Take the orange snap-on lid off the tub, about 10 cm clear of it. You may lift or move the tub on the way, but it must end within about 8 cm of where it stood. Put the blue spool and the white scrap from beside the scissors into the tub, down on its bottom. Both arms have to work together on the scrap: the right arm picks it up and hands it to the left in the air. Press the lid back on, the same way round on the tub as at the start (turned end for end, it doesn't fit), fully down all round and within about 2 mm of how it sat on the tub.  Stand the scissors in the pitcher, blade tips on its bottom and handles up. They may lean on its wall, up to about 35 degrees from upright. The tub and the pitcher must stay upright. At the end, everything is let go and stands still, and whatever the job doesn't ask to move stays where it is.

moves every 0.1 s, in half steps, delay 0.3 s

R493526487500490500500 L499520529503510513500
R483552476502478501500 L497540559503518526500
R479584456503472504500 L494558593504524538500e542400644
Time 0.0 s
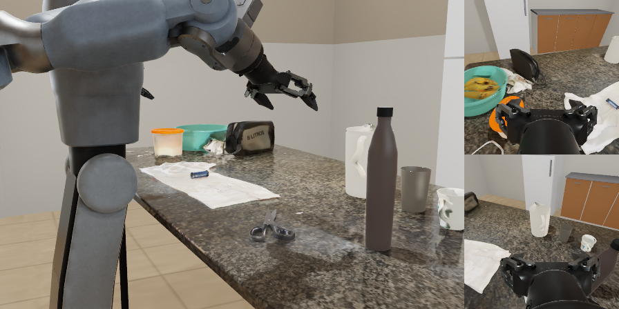C510 R539520491556554562576496435103e410496431 L435529691583556504509494401104e313493623

R477600448503466504500e537476480 L490568609505530543500e567396657
R475608443503464504500e552478477 L488570608505528543500
R474610440501466503500 L488562604504524538500
R475608438501466503500 L491544576502516528500
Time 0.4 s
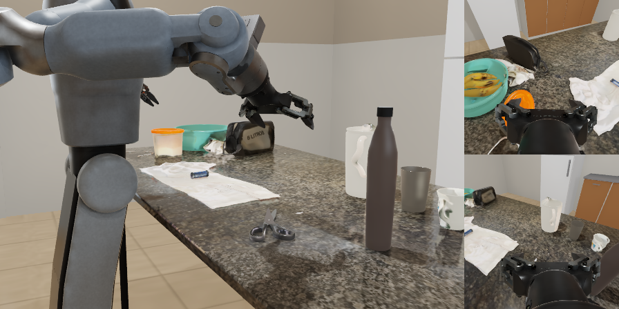C510 R535532487544553573587496451103e413494429 L435538703569572493493497400104e319482643

R476604441501464503500 L492530556502508519500
R480594445501470503500e598474482 L495514529502504510500
R484584452501474503500e601466486 L499504511
R482568460497480505500
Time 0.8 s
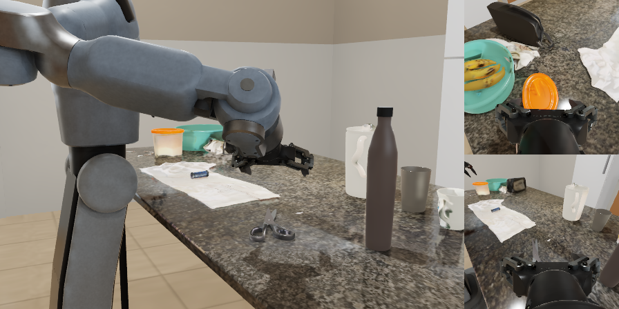C510 R528553477520552583598497479103e427491425 L433548721548587486477496403104e335473665

R490546470498488504500
R498520486
R501506494e514490498
Re508488497
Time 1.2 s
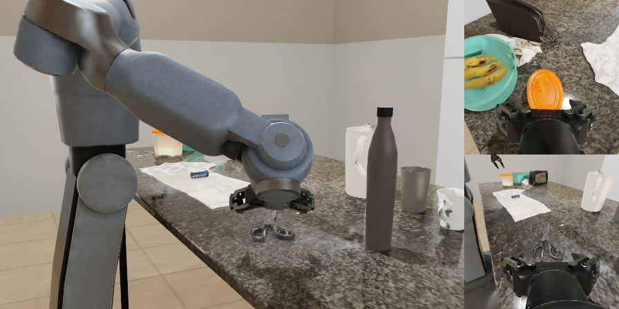C510 R524568469504552586600498497103e444488423 L432549723545588486476496403104e337473668

hold
hold
hold
hold
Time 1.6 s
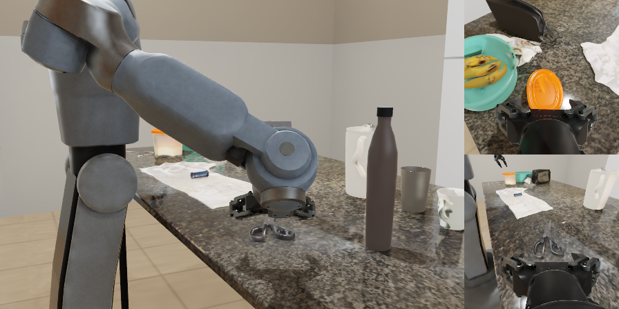C510 R524570468502552586600498498103e447487423 L432550723545588486476496403104e337473668

R505516521 L513520496498492495500
R508530542 L526540493497484487500
R504534551 L522548487496484489500
R504532549502496501500e530498502 L521544488497486492500
R502528537e528498503 L521534490498492495500
R501526525 L515530492
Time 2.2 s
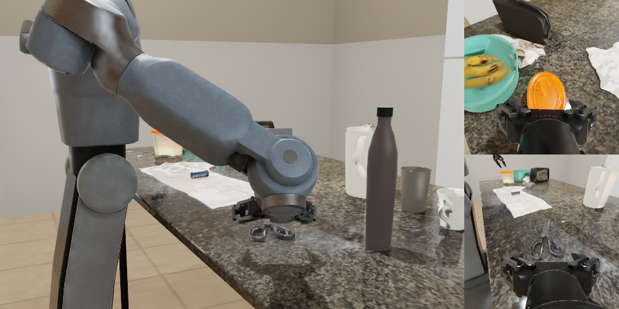C510 R526574473503552585600498497103e449487423 L436555723551585488483497401104e337473667

R498526517 L518524496
R499524515 L516524495
R499514506 L507514499
R499504502 L501504498
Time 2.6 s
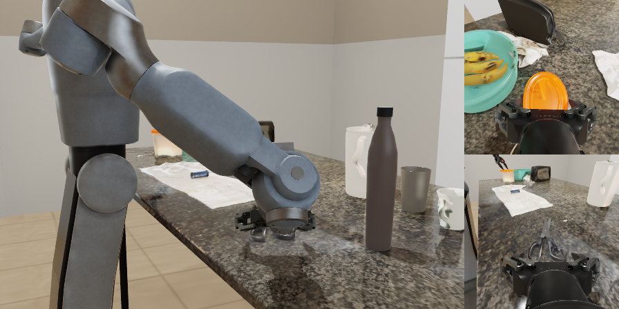C510 R526580480502551586600498499103e454488423 L440562721554584490488496401104e337474667

R500500500498500499460 L500500500500500500475
R500500500498500499460 L500500500500500500475
R500500500500500500460 L500500500500500500482
R498500499500500500460 L500500500500500500482
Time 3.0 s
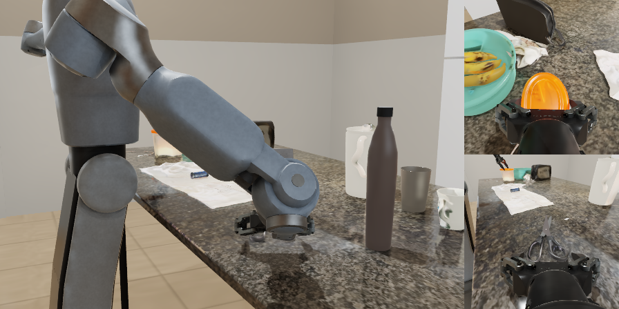C510 R526582481501551586600498499098e455488424 L441564721554584490488496401100e338474668

R498500499500500500460 L500500500500500500482
R498500499500500500460
hold
hold
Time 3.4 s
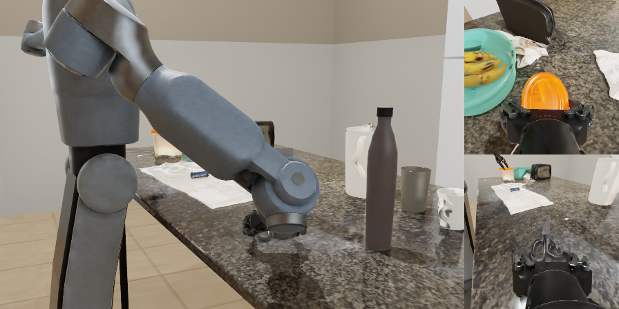C510 R526582481502552586600498499073e454488423 L441564721554584490488496401097e338474668

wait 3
R504468502 L504470497
R505436503 L508438493
R527408518487494489490 L540438469501516498490
R541398530474488480490 L564456443501532498490
R555384547471486474490 L585478420501540498490
R553388547471484474490 L593492412501542498490
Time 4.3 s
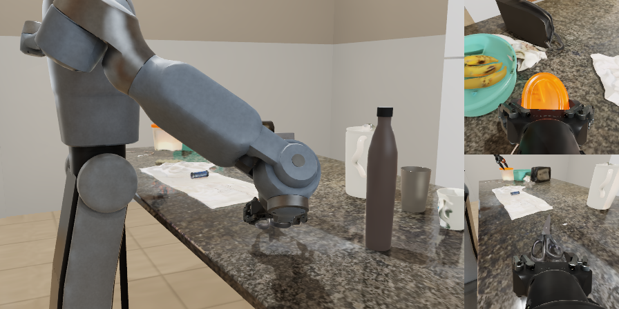C510 R527574481501554584600498500073e451486423 L443557719553584489486496401097e338474669

R554388549471484474490e516478499 L597500405500546500490
R555390547471484474490e533476501 L593502408500546500490
R551394550471484474490 L591502412500544500490
R551396550468484475490 L590502413500542500490
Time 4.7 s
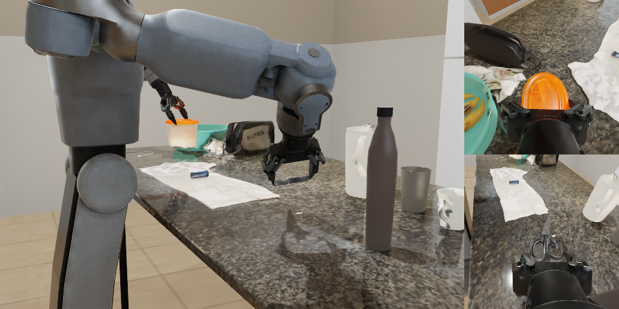C510 R536556486504570572598485510073e447482422 L458553706549584477463496407097e346474674

R549396558468484475490 L593502412500542500490
R551396564469484473490 L590502413500544500490
R546400568467482472490 L589502415498544499490
R544402573467482472490 L590504418500542500490
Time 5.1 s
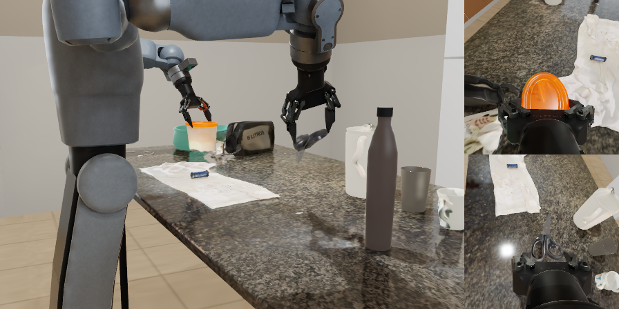C510 R548532496511585551592472527074e458478423 L480554685537584461431497428097e368474685

R543406580471484470490 L590504418500542500490
R525444553487490480490 L553502453500524500490
R504482520498496495490 L514502494
L497502510
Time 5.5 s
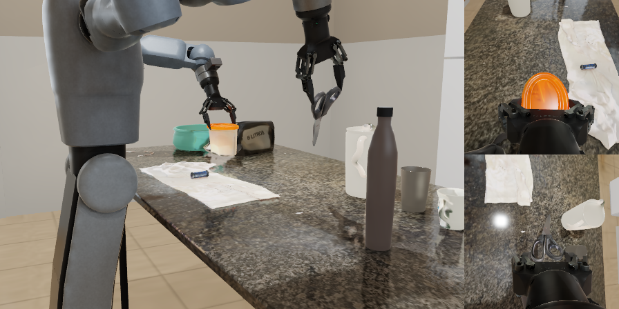C510 R558513509524592530582464545074e476474428 L500554667522584450411497454097e391474690

hold
hold
hold
hold
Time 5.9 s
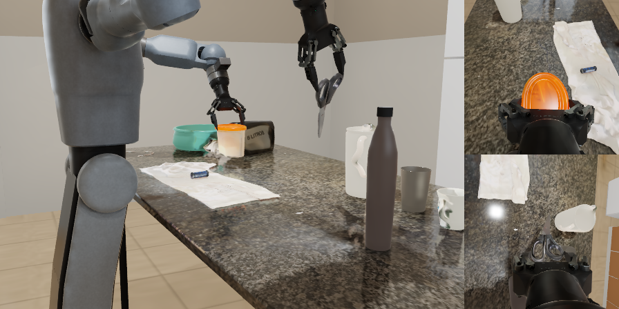C510 R559509513528592528578461549074e482471431 L504554663519584449408497460097e400474690

hold
hold
R527448549476490486490 L555504449499526502490
R554396597450482470490 L609508398497552501490
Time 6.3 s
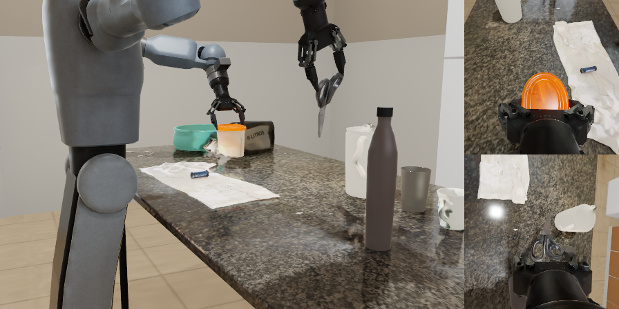C510 R560509513528592528578461549074e484468433 L504554663519584449408497460097e403474689

R567378616437478460490e598274625 L584530421498536499490
R567390603442482455490e562286636 L530554488e550502485
R553444591453484465490 L503554513e516494495
R546480595456484471490 L503532499
R540490598460484473490 L504510500
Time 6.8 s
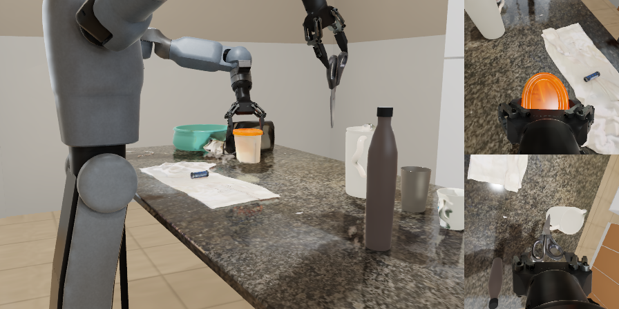C510 R568494532543590506564465568074e497444449 L518558649507583445402496483097e424476685

R538494590463484475490e505414646 L503504499
R529498564473490482490e488428617
R521490538480494486490 Le508486497
R512494517492498494490 Le508484497
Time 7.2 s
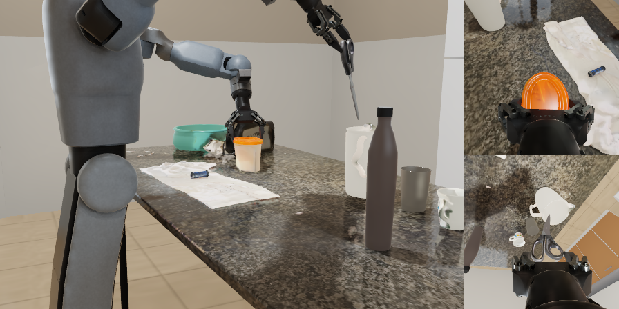C510 R577488549561578487550474583074e505422474 L518564650507583445402496482097e425475685

R504500506e495490515
Re493492505
hold
hold
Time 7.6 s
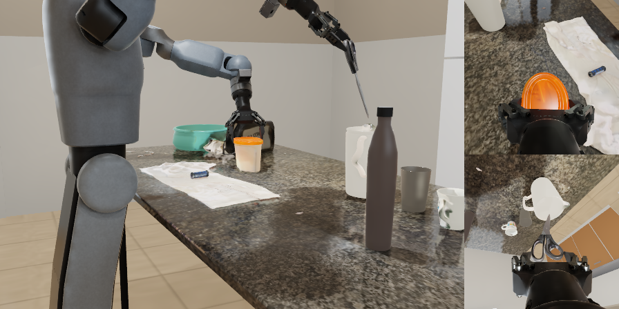C510 R581488560569570481543482589074e503413492 L519564650507583445402496482097e426474684

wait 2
R515534505499500502490
R530570511497500505490
R536604509496500509490e531524549
R539612511496500507490e534530553
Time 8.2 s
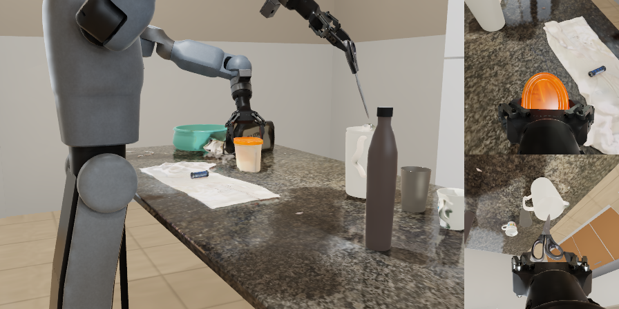C510 R582488559569570480543482588074e503412492 L519564650507583445402496482097e426474684

R537614507495502506490
R532618507496502509490
R528606507496500507490
R526594506497500505490
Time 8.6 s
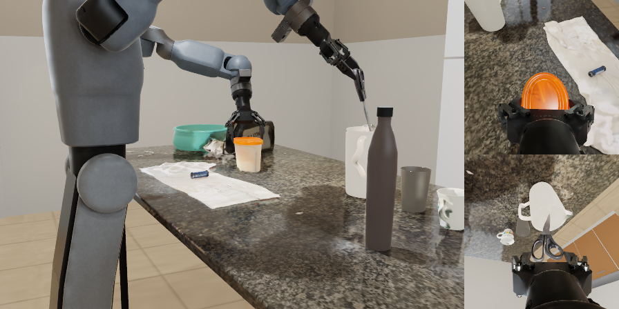C510 R589508563566572479543486589074e510418501 L519564650507583445402496482097e426474684

R518568504
R513546502498500504490
R512534504
R510532503
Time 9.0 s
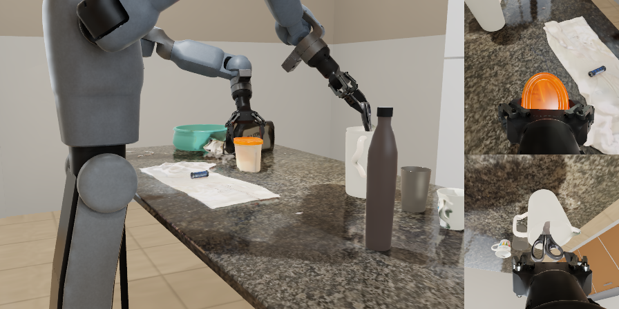C510 R595529564562575478544490589074e517428509 L519564650507583445402496482097e426474684

R504520500499500502519
R503508499499502502519
R502500501500502500516
R498502499500500500505
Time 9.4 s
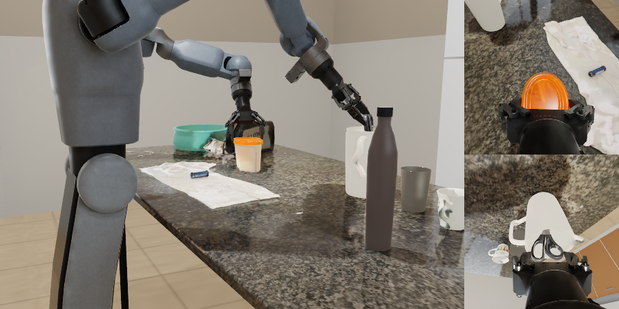C510 R597536565561576478544491590074e520432511 L519564650507583445402496482097e426474684

R497504501
R497504501
hold
hold
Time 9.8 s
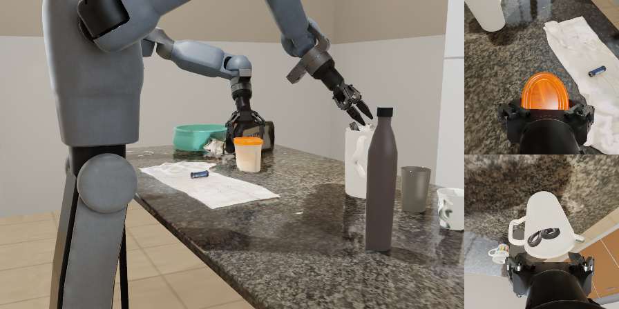C510 R597536565561576477544491589091e520433512 L519564650507583445402496482097e426474684

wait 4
R479476507
R459450515
R441448538512502508512
R430464550522506518512
R430488555534510526509
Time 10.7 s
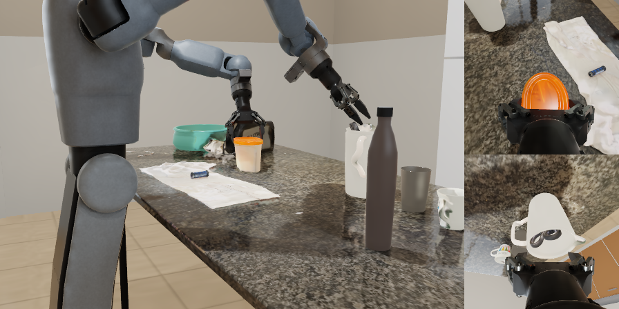C510 R594534565561576476545492589091e519432511 L519564650507583445402496482097e426474684

R431508562541512530500
R431518562544514533500
R428520563543514535500
R434520561544514533500
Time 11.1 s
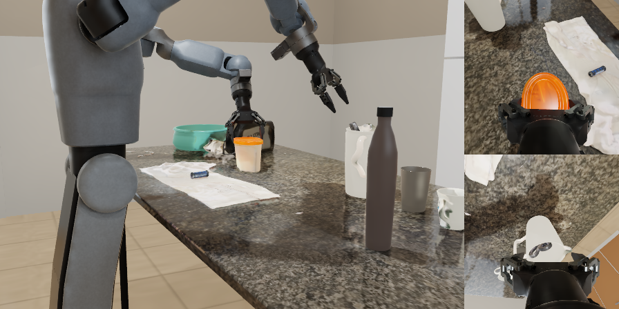C510 R580529576548587489552482584102e518429505 L519564650507583445402496482097e426474684

R431524562544514533500
R431532557543514535500e511552452
R434534556543512535500e509556455
R437540554542512532500
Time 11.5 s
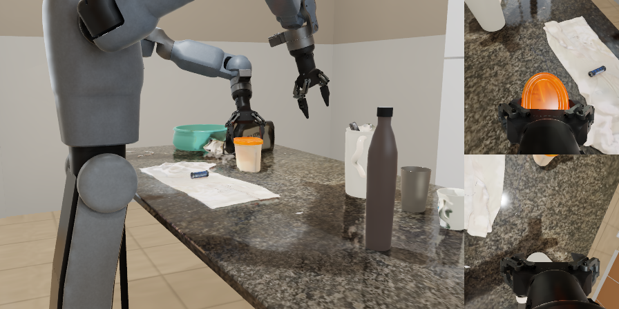C510 R565533590524596516566471570102e521439494 L519564650507583445402496482097e426474684

R436546553541514534500
R432552551543512535500
R437556549543512535500
R437560545540514536500
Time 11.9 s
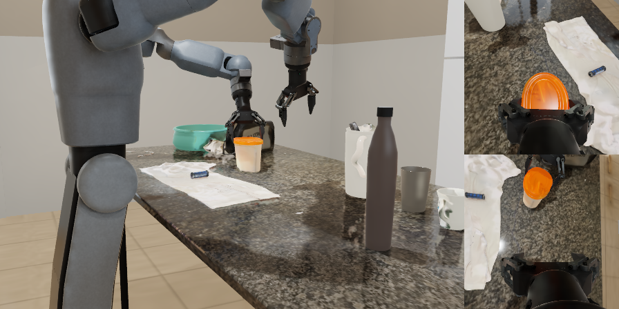C510 R552539602504589545580470552102e523452484 L519564650507583445402496482097e426474684

R439558546541514534500
R440558548543514535500
R439562546542514537500
R449558539538512532500e501562521
